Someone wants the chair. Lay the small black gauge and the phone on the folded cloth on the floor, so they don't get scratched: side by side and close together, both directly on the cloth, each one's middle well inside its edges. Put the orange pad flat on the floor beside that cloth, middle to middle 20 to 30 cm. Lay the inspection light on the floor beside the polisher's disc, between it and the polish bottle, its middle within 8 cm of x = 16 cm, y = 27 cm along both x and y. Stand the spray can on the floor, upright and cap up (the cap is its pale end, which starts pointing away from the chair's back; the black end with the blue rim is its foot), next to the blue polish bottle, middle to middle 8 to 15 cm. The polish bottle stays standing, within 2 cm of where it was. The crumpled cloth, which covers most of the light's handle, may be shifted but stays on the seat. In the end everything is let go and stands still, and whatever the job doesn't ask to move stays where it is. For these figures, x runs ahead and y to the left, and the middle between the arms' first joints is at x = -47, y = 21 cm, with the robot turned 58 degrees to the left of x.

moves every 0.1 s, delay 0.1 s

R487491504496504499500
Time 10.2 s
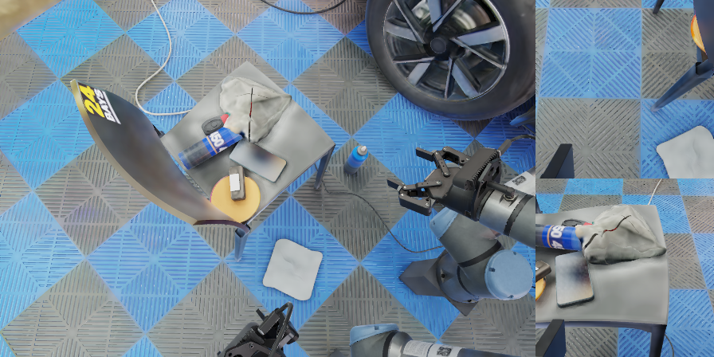C573 R565662307442555559571499570088 L485661228464587533569502572087

R475483507492507498500
R465476511489510497500
R465476509488509497500
R478484506493506498500
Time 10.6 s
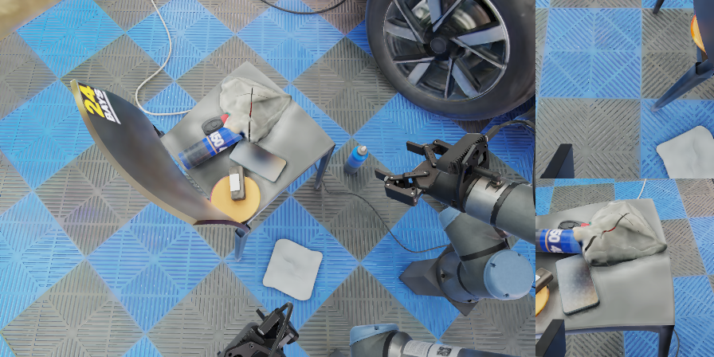C573 R557656309448563558577504564088 L485661228464587533569502572087

R490493502497503499500
hold
hold
hold
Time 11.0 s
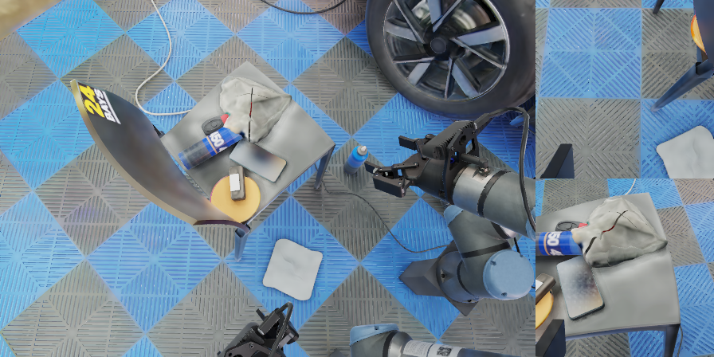C573 R553654310452566558580506560088 L485661228464587533569502572087

hold
R496501499499500500500
R487503497497501499500
R472507494494503498500
R457512491492506497500
R444520490489509497500
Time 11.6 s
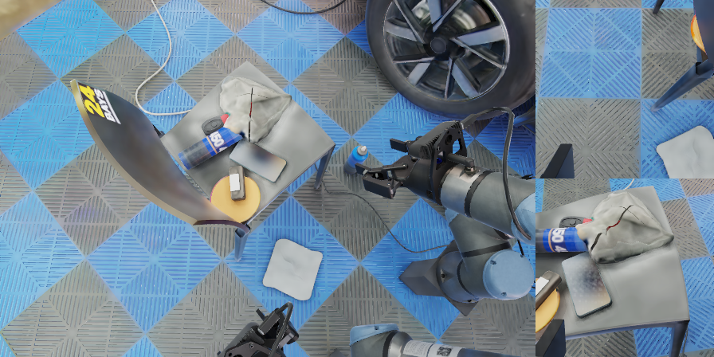C573 R547655309454569556581507558088 L485661228464587533569502572087

R433530491487510496500
R424541494485512496500
R418553498484513495500
R416565503484514495500
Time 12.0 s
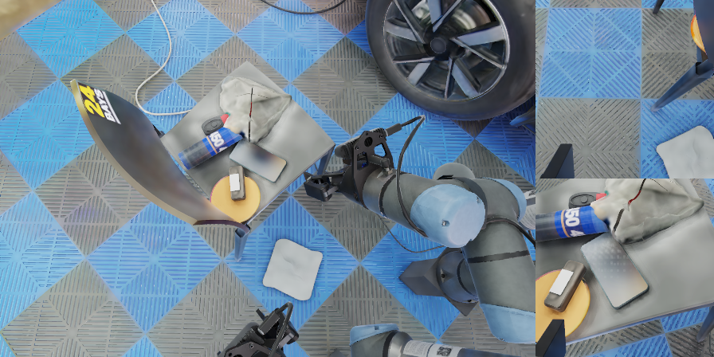C573 R522667306464580549588511546088 L485661228464587533569502572087

R419575508484514495500
R425581512485514496500
R433583516485514496500
R444581517487513497500
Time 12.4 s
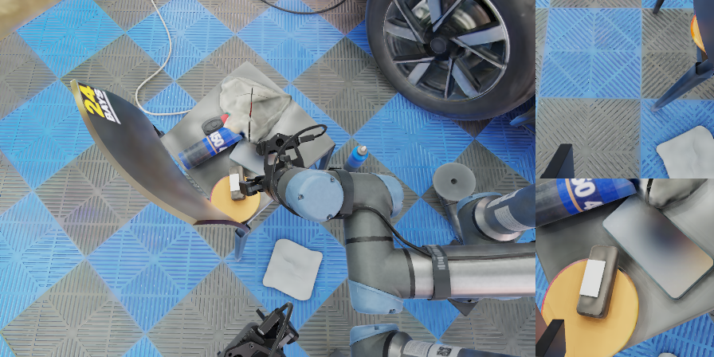C573 R493693308477590537595513527088 L485661228464587533569502572087

R456572517489511497500
R469557513492509498500
R482536509495506499500
R492517504498503500500
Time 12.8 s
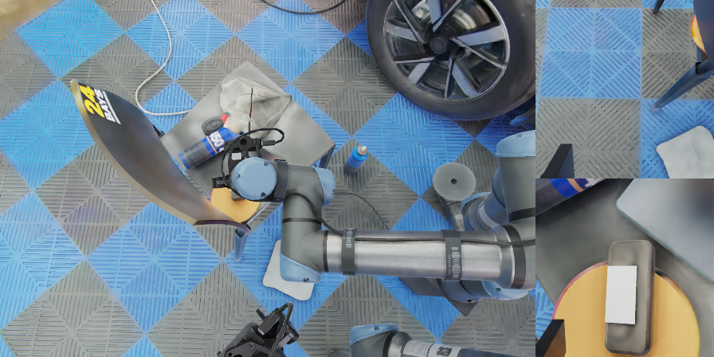C573 R478717314484595528598512513088 L485661228464587533569502572087

R498504501
hold
hold
hold
R499506502500500500475
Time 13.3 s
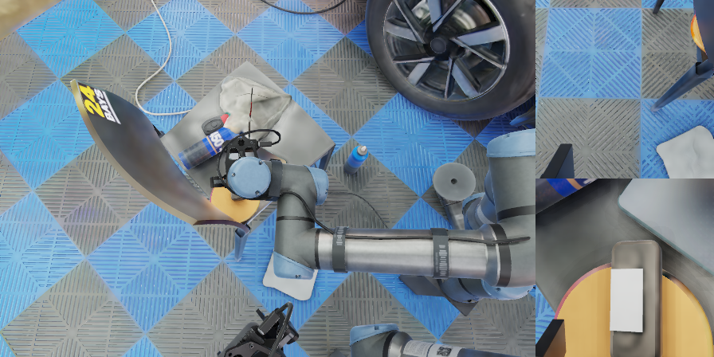C573 R477720314485595527599513511088 L485661228464587533569502572087

R498512503499500500475
R497517504499501499477
R497517503499501499492
R497517503
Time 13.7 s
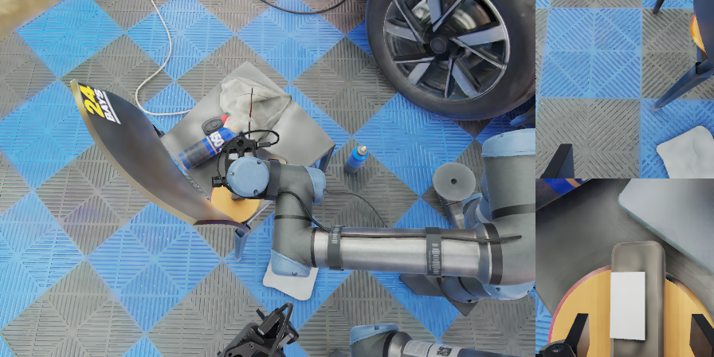C573 R476724315485595527599512511063 L485661228464587533569502572087

R497513503
R499514504
R499513504
R499514504
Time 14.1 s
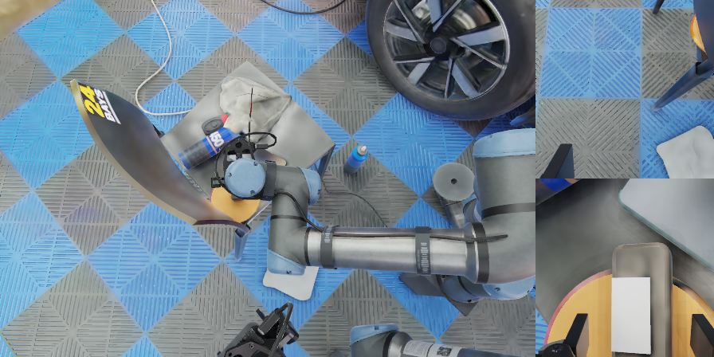C573 R475728316485595527599512510063 L485661228464587533569502572087

R498514503
R499509502
R500507502
R500507502
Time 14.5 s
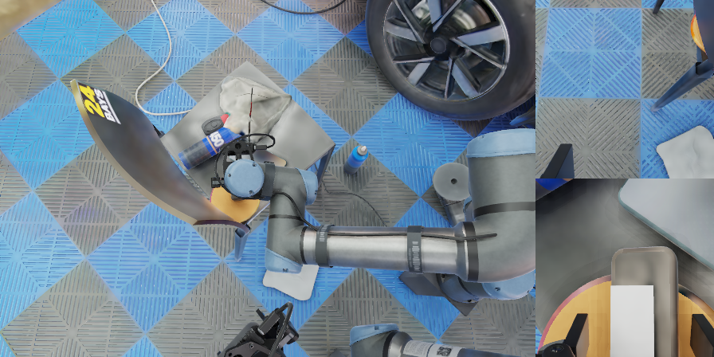C573 R474732317485595527599512510063 L485661228464587533569502572087

R500507502
R500506501
R501503501500500500460
R501502501500500500460
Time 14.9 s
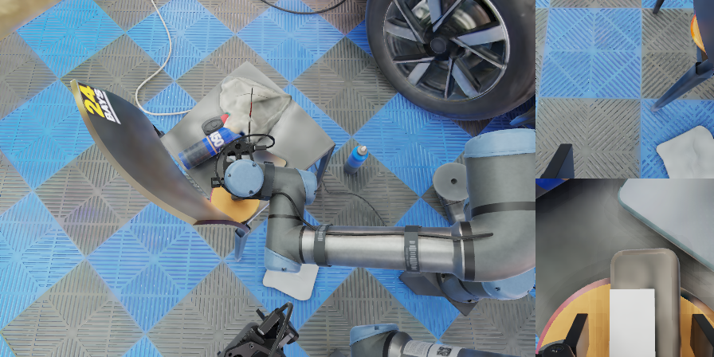C573 R474734318485595527599512510062 L485661228464587533569502572087

R501501501500500500460
R501500500500500500460
R501500500500500500460
R501500500500500500460
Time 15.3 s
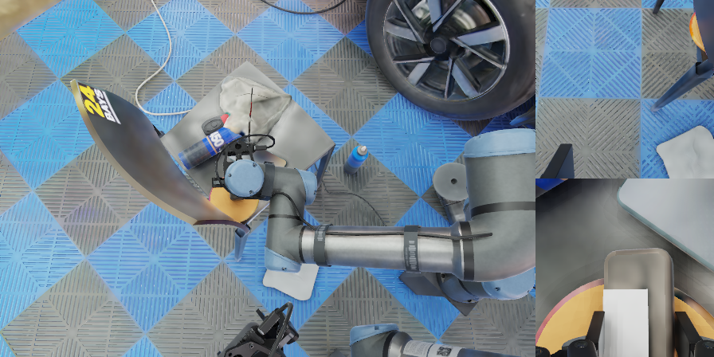C573 R474734318485595527599512510044 L485661228464587533569502572087

R500500500500500500460
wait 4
R500484500
R500469500
R500472500
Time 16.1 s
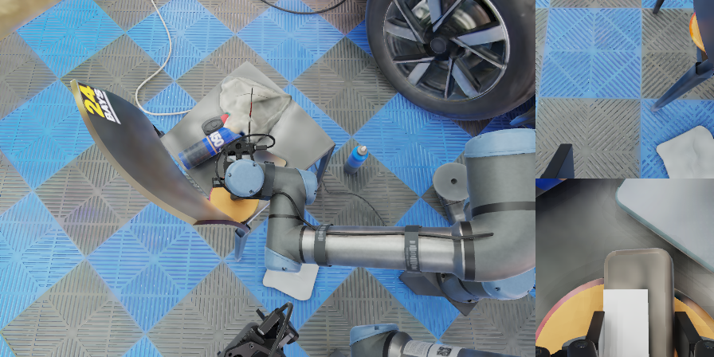C573 R474732318486595527599512510044 L485661228464587533569502572087

R500488500
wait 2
R500499499
R503498496501496500490
R507497492501491500490
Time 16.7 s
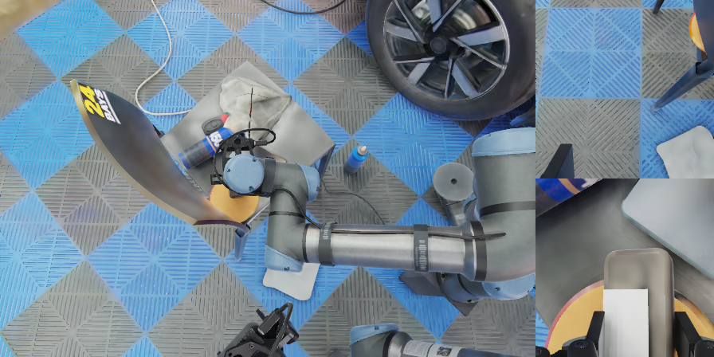C573 R475727318485595527599512510044 L485661228464587533569502572087

R511495487502485500490
R514494483503481500490
R518493480504478500490
R522493478505475500490
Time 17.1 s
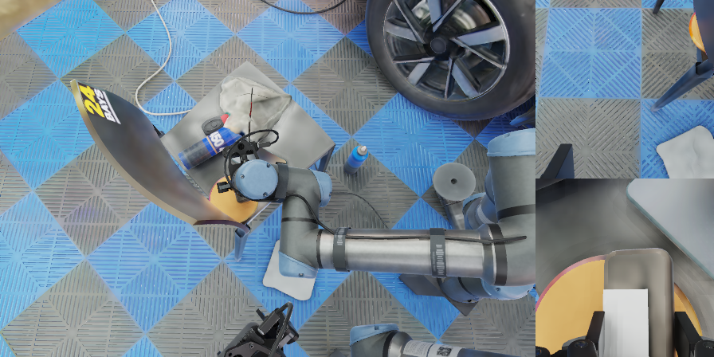C573 R479725313481595526595512529044 L485661228464587533569502572087

R526494476506472500490
R529494474507470501490
R532495474508469501490
R534496475508469501490
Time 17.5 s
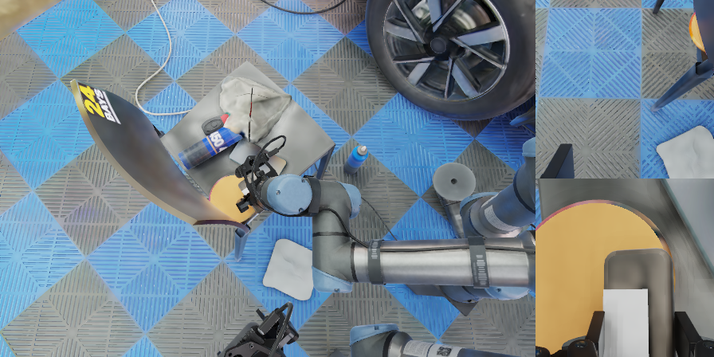C573 R489723305471592525579508561044 L485661228464587533569502572087

R536497476509468501490
R537498478510468501490
R537500479511470501490
R536502481510472501490
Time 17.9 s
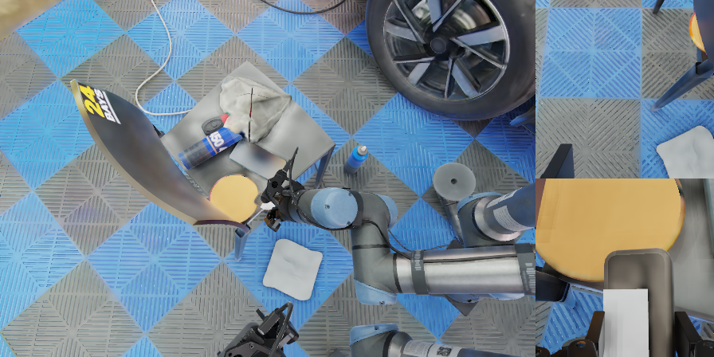C573 R502723297461589522549500587044 L485661228464587533569502572087

R534502483510474502490
R531502486509476502490
R527503487509480502490
R522503490507484501490
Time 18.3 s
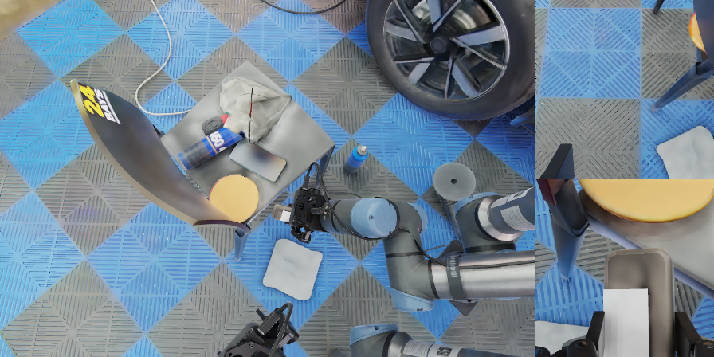C573 R514723291452586519520490597044 L485661228464587533569502572087

R517503493505488501490
R510501496503492501490
R504500498502496501490
hold
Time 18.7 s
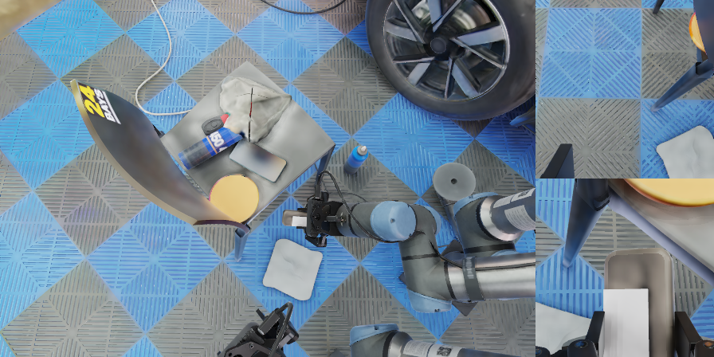C573 R520724289449584517506484599043 L485661228464587533569502572087

hold
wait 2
R499504498500499499490
R496514495500495496490
R492529489500490492490
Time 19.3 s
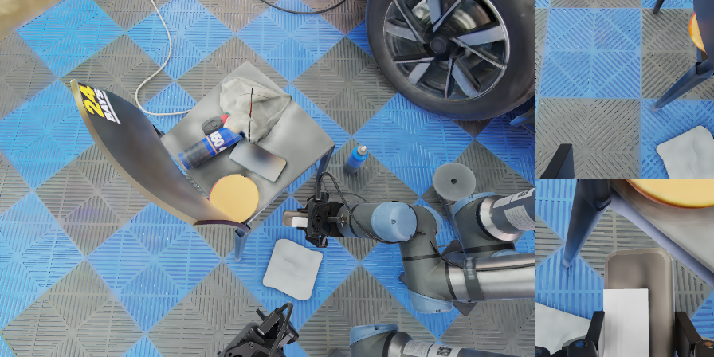C573 R519725289449584517504483598043 L485661228464587533569502572087

R488544484500484489490
R487559479500479486490
R488572476499475484490
R491583473498472483490
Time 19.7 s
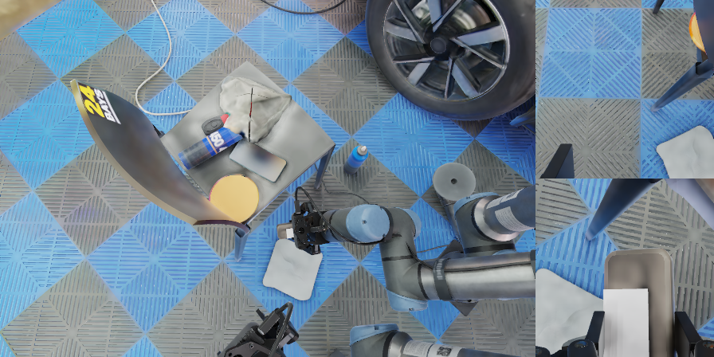C573 R516741282459591507481484597043 L485661228464587533569502572087

R496591471496470483490
R502596470493469484490
R509598469491469485490
R516598470489469487490
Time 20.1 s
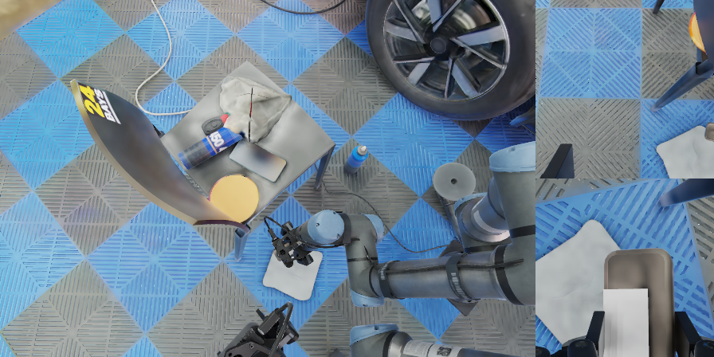C573 R515778270482598487441500581043 L485661228464587533569502572087

R522595471488471488490
R527589474486474490490
R530580476486477492490
R531569479487480495490
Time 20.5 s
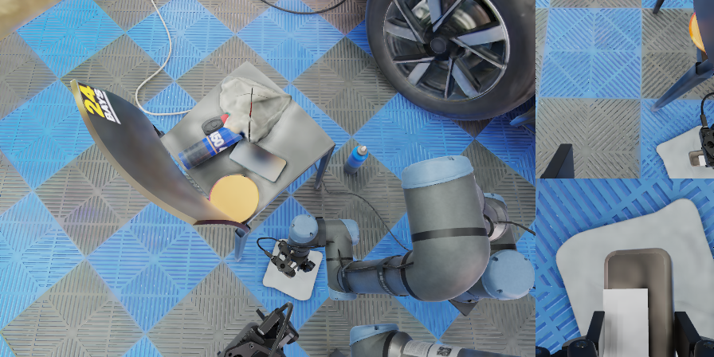C573 R524811260502595469418520554043 L485661228464587533569502572087

R527556483489484496490
R523542487491489497490
R514526492494494498490
R507511497497497499490
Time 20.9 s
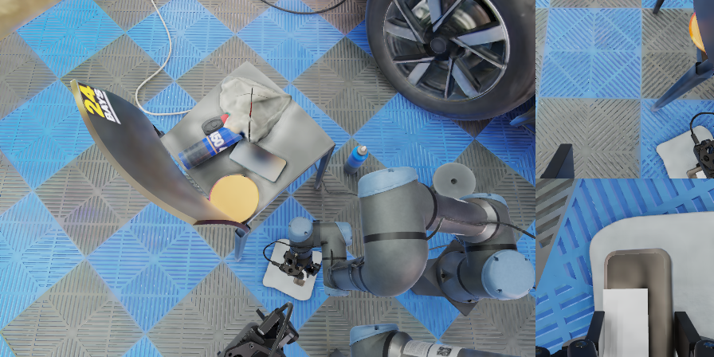C573 R532826255511591460412528538043 L485661228464587533569502572087

R501503500
hold
hold
hold
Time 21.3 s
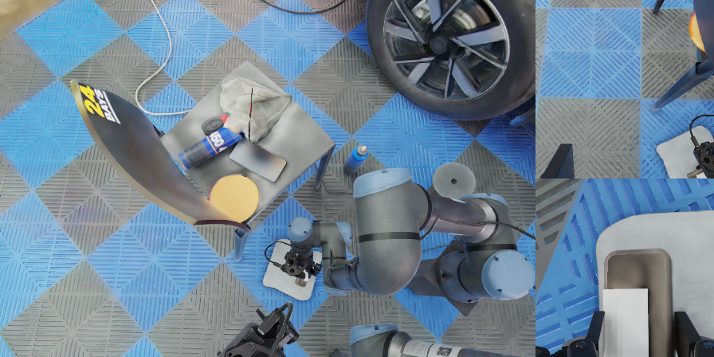C573 R533828255513590458411529536043 L485661228464587533569502572087

R502504499
R504508499
R504514499
R502516499
R501518499
R500512499
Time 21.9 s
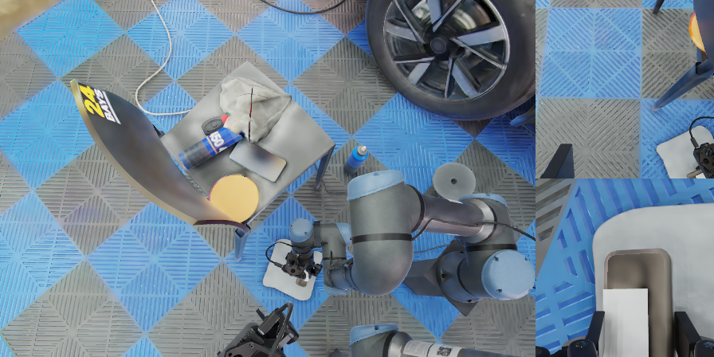C573 R534833255512590458412529536043 L485661228464587533569502572087

R501510499
R500507499
R501507500
R500505500
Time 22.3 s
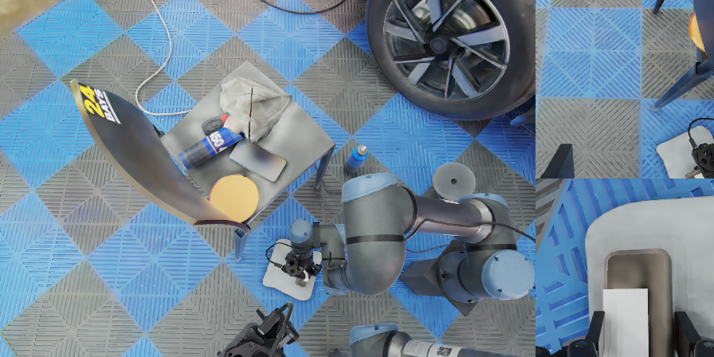C573 R534836255513590458412529536043 L485661228464587533569502572087

R500503500500501500515
R500501500500501500515
R501500500500501500515
R501500500500500500510
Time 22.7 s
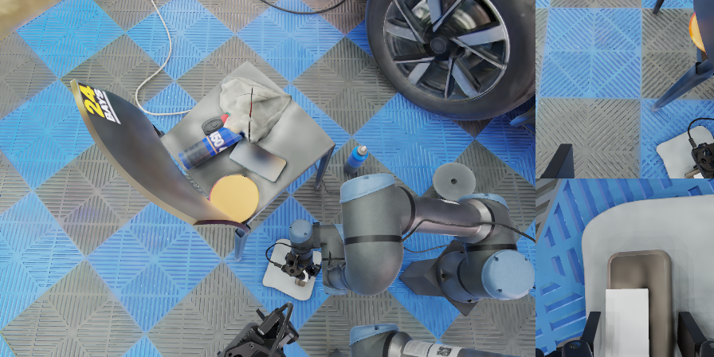C573 R534837255512590458412529537053 L485661228464587533569502572087

hold
hold
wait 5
R500487500
R500474500
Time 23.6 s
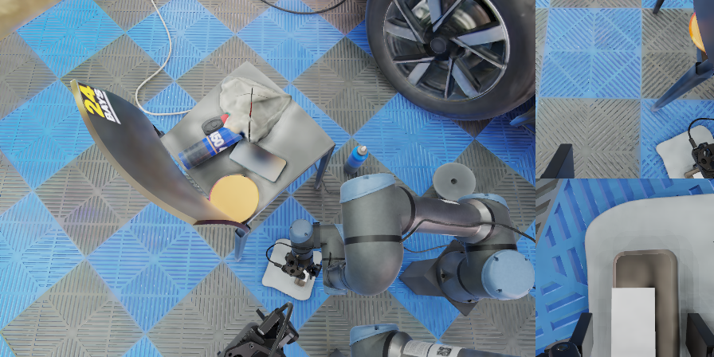C573 R534837255512590458412529537058 L485661228464587533569502572087

R495456507504499505500
R489449514507499509500
R485444520510498513500
R483443520509498513500
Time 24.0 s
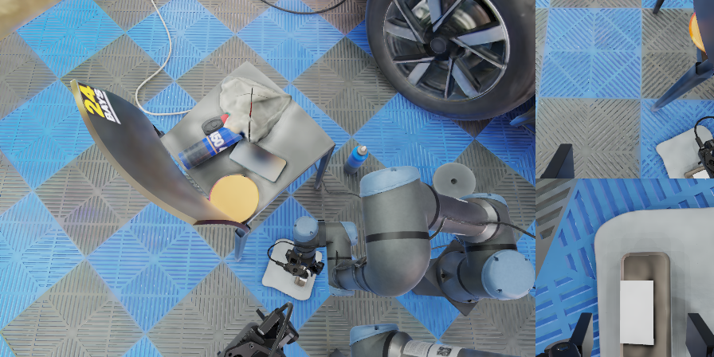C573 R532822258506593463410521538058 L485661228464587533569502572087

R484443520510498514470
R484443519510498513470
R485443519510498513471
R484443519509498513487
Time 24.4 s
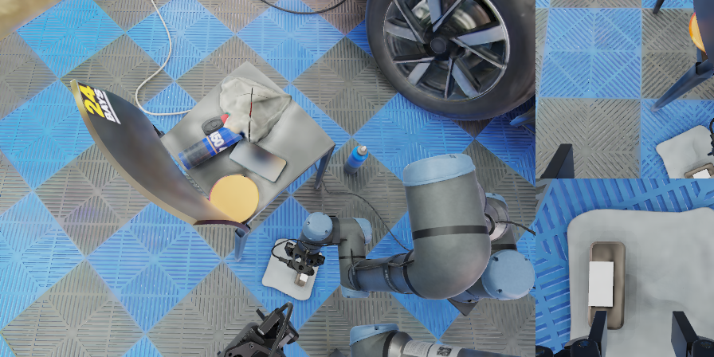C573 R526799266490597476407499536028 L485661228464587533569502572087

R485443520509498513500
R484443520510498513500
R485443520510498513500
R485443519510498513500
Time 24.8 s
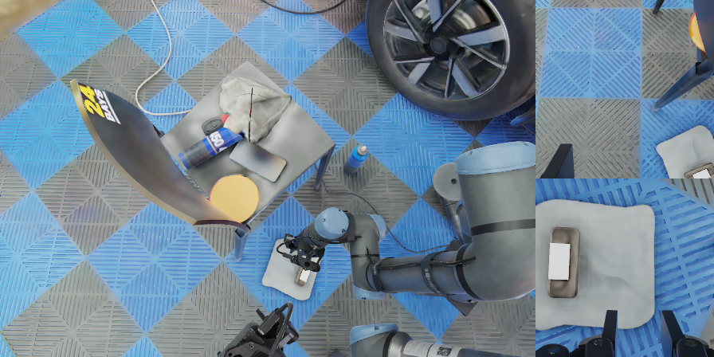C573 R520779273474596487408480533028 L485661228464587533569502572087

R485443519509498513500
R485442519510498513500
R486443520510498513500
R486443520510498513500
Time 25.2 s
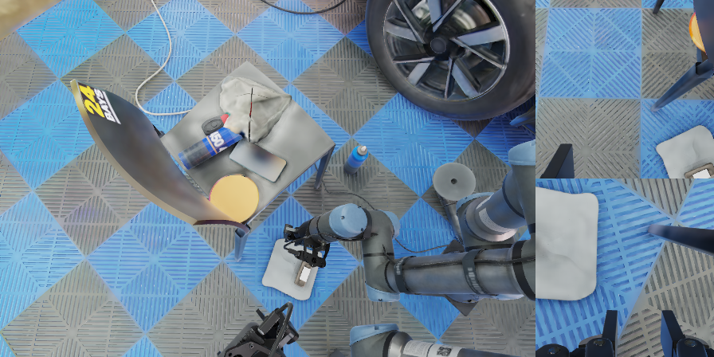C573 R515761279461592496411463528028 L485661228464587533569502572087

R485443520509498513500
R485442520509499513500
R490462513506499509500
R495483506503500504500
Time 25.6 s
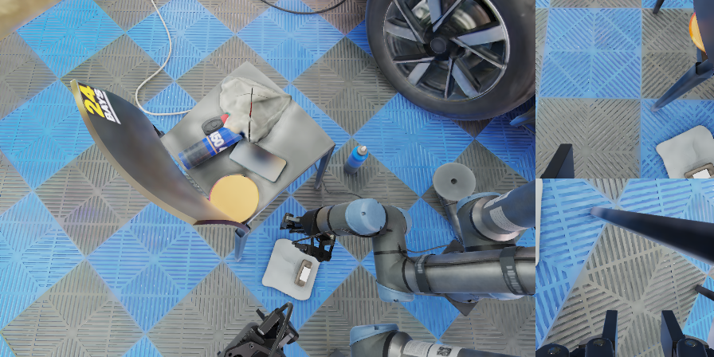C573 R510741286447585505418447521028 L485661228464587533569502572087

hold
hold
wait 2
R482488515503499504500
R451464546508498512500
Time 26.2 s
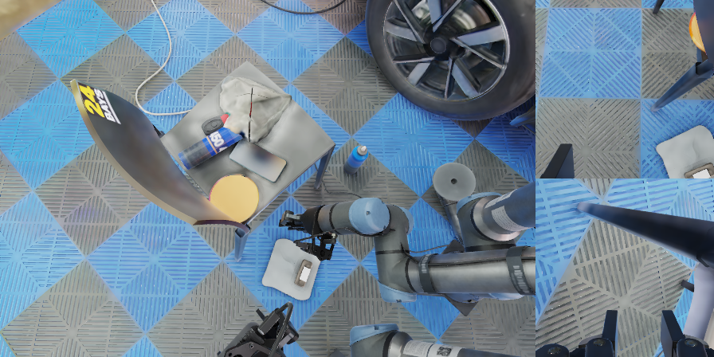C573 R509739287445583507419445520028 L485661228464587533569502572087

R439454562511498515500
R461469543507499510500
R489491514503499502500
hold
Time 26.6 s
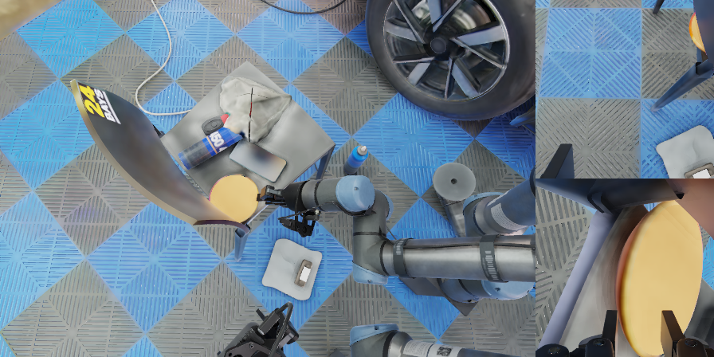C573 R493727303434574513427433513028 L485661228464587533569502572087

hold
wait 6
R496504499
R491508499499500501500
R488512498
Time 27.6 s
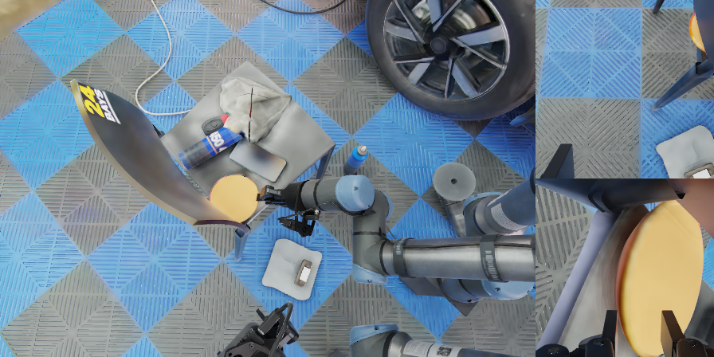C573 R493727303435574513426433512028 L485661228464587533569502572087

R488513499
R489514500
R489514501
R492511501
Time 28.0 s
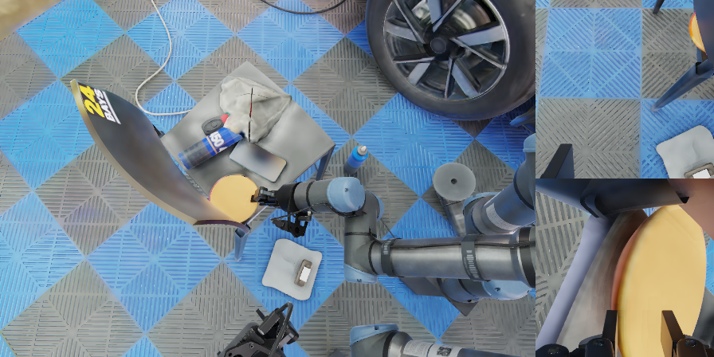C573 R489731303434574513427433512028 L485661228464587533569502572087

R494508501
R495507500
R496507500
R497505500
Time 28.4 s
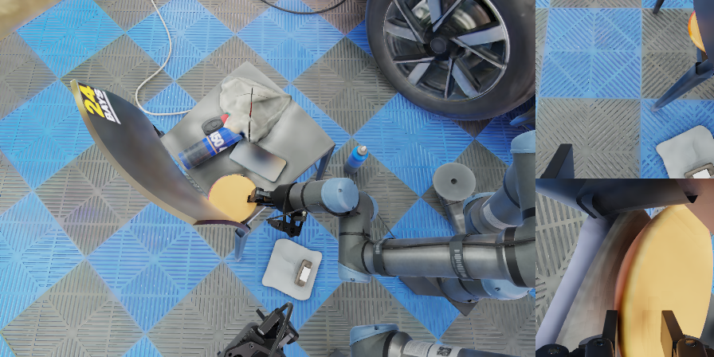C573 R486734304434574513427433512028 L485661228464587533569502572087

R500504500500500500491
R503505499500500500491
R503505499500500500472
R502504499500500499480
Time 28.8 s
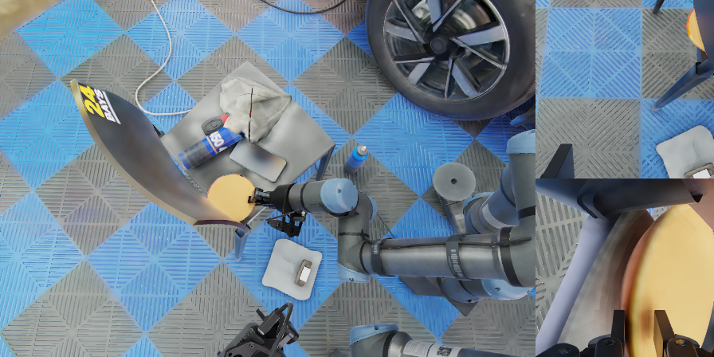C573 R486735304434574513427432512019 L485661228464587533569502572087

R500502499500500499482
R500502499
hold
hold
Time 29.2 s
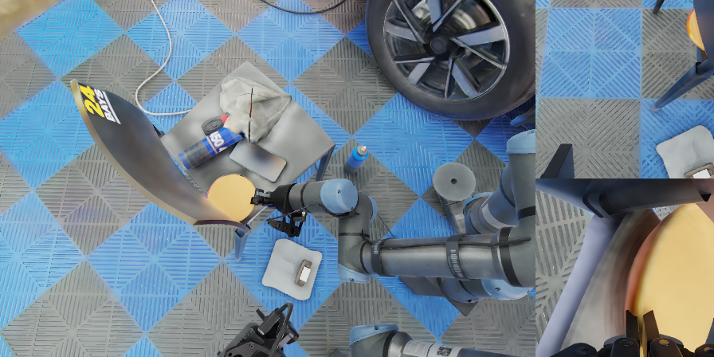C573 R487735304434574513427433512004 L485661228464587533569502572087

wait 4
R509491508
R517481516
R533469516
R542466510
R549464500
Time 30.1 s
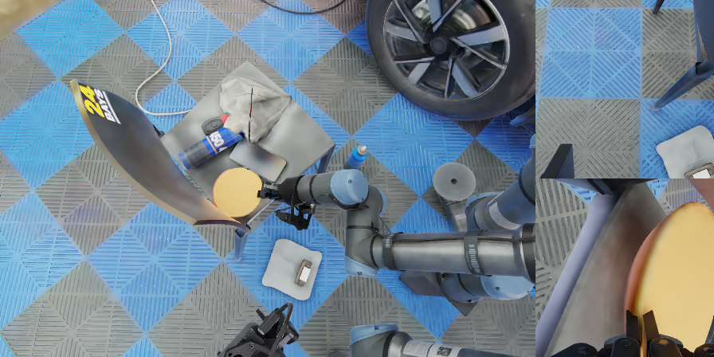C573 R494729308435574513427433512004 L485661228464587533569502572087

R549464496
R548464490
R548464489
R531477492
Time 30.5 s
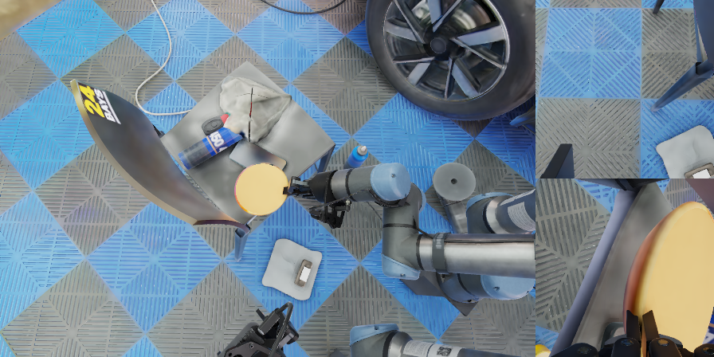C573 R513714305435574513427433512003 L485661228464587533569502572087

R514490497
hold
hold
hold
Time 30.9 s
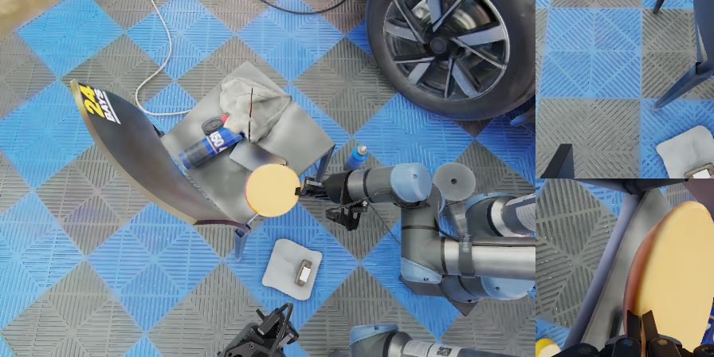C573 R517712304434574513427433512003 L485661228464587533569502572087

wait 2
R503509489501496499497
R511531460502484497498
R526556426505470494498
R541569408506461493498
R549563414506462494498
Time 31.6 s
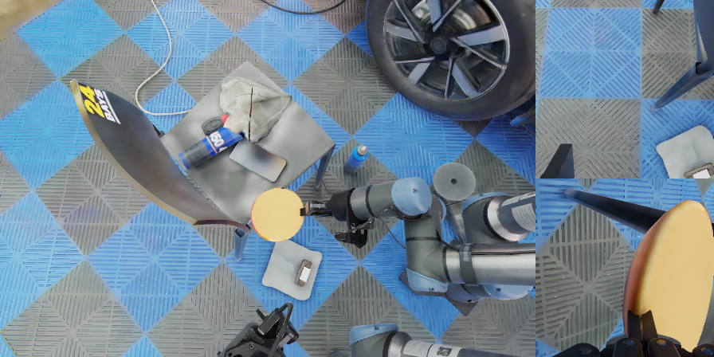C573 R525728283437578497423438487002 L485661228464587533569502572087

R540543441503472497498
R521519472501486499498
R505505493500496500498
hold
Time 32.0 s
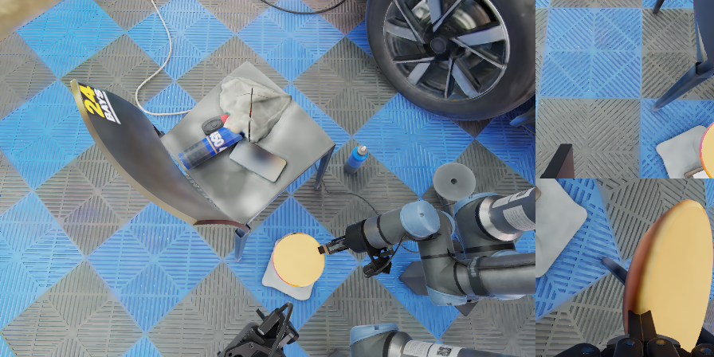C573 R535739269442580485427440467001 L485661228464587533569502572087

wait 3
R497499498
R489501496500499500499
R478504492499497500500
R465509489499495500500
R456514485498492499500
